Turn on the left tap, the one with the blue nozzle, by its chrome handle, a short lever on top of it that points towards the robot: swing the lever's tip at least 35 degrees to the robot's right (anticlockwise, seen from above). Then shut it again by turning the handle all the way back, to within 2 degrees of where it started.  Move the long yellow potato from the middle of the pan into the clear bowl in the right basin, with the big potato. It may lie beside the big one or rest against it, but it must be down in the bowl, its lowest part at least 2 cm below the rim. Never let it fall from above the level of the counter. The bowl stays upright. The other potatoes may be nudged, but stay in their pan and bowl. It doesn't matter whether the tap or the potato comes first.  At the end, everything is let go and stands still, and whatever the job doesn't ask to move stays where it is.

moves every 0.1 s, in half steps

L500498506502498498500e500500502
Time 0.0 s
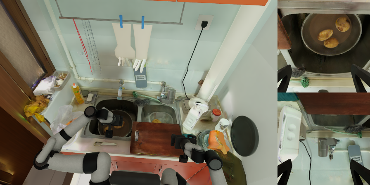C547 R567694343505563578400500507089e598712253 L462709373503595530400502506089e395673304

L504490524506496494500e502500506
L506478548511492487500e507498511
L510466571515488481500e509498517
L513458591520486476500e514496523
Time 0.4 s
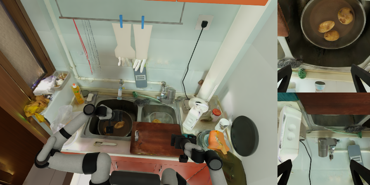C547 R567694343505563578400500507089e598712253 L461707383508593537400508500089e397672306

L516452603526488476500e518494529
L517448611528488478500e523488532
L517446615531490482500e529482536
L519444617533494485500e533478538
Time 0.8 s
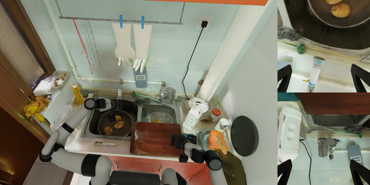C547 R567694343505563578400500507089e598712253 L461700405514583554402521493089e401669311

L521442613535498491500e537472537
L522444605536502497500e541466535
L523444594537506505500e545462531
L523442584537510511500e546458526
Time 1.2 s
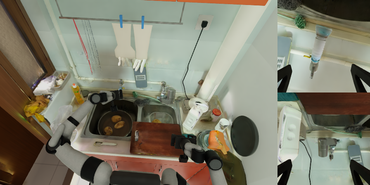C547 R567694343505563578400500507089e598712253 L462692425513568572402520499089e408663317

L524442572535512515500e546456522
L521444561531512518500e546458518
L522446548528514520500e541462515
L521450536522514518500e537468509
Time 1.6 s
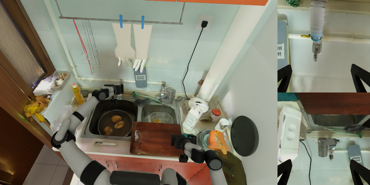C547 R567694343505563578400500507089e598712253 L462684437510555583401506508089e416656320

L520462525515510515500e529476508
L517474515511508509500e518484505
L516486505506506504500e510492501
L512494501
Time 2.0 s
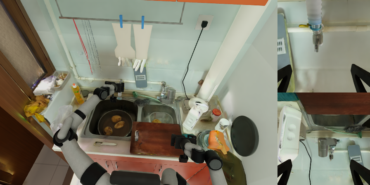C547 R567694343505563578400500507089e598712253 L463680439510551586401500511089e419653320

L512496501
L512496501
L512496501
L510498501
L506500502
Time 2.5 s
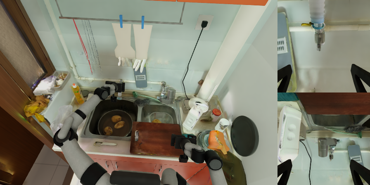C547 R567694343505563578400500507089e598712253 L464680439510550586401500512089e419653320

hold
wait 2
L503504508500500500490
L503510516500498500490
L510522529500498498468
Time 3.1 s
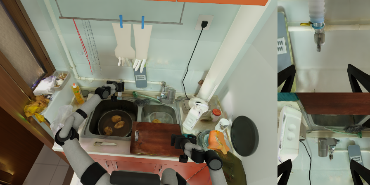C547 R567694343505563578400500507089e598712253 L465680441510550586401499512078e420654321

L515532541498498498474
L516536547498498498464
L518532545500500500480
L515528537498502500479
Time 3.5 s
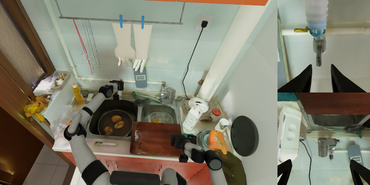C547 R567694343505563578400500507089e598712253 L466686450508550586401499510026e426658329

L512524531498500498491
L508514521498500498492
L509510513
L504506506
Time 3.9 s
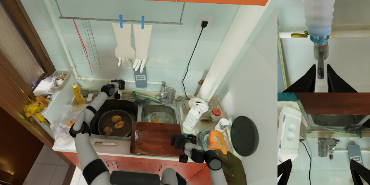C547 R567694343505563578400500507089e598712253 L468689454509550586401499510017e430661333

L502504500
hold
hold
L500502498500500500495
L500502498500500500495
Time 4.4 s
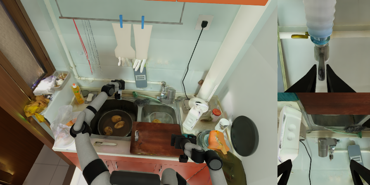C547 R567694343505563578400500507089e598712253 L468689455509550586401500510014e430661333

L496502500500492500494
L498500500500486500495
L504498500500476500495
L504498500500466500495
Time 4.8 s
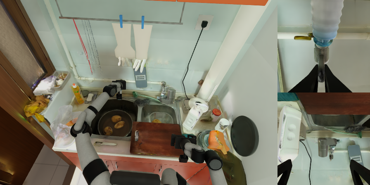C547 R567694343505563578400500507089e598712253 L469690455499551586400500499009e432661334

L506498502500460500495
L508498501500458502506
L510496501500458502500
L510496503502458502500
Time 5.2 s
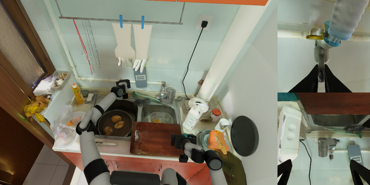C547 R567694343505563578400500507089e598712253 L471690455475551583404500471009e438662337

L510496503502458500500
L510498503500458500500
L508498503500462500500
L506498504500466500500
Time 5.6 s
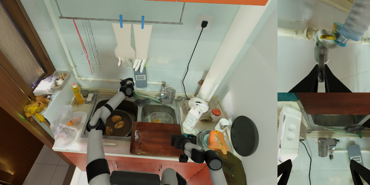C547 R567694343505563578400500507089e598712253 L473690456454551573415500447009e449664340

L504498502500476500500
L504498502500484500500
L500498500502492500500
hold
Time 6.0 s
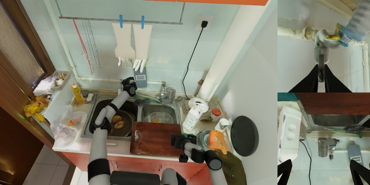C547 R567694343505563578400500507089e598712253 L473690456448551569420500440009e455664342

L496496500
L494496500
L494496500
L496496500
L496498500
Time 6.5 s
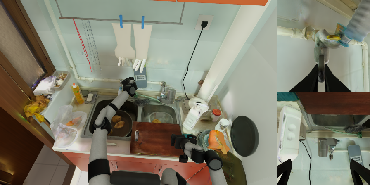C547 R567694343505563578400500507089e598712253 L473690456448551569421500439009e455664342

L496498500
L496498500
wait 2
L498498498500504500500
L496498498500510500500
L494500496498526500500
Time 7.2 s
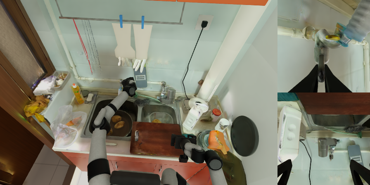C547 R567694343505563578400500507089e598712253 L473690456450550571418500443009e452664341

L490498495498538500500
L486498495498544500500
L486498495500546498500
L486498495500546498500
